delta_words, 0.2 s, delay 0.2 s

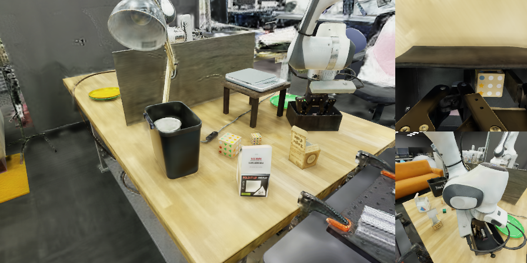R 425 444 853, 0 100 0, -100 0 6, 46. Camera 476, -1 49 87, 100 2 0

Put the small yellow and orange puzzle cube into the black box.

R left 1 up 28 close 1
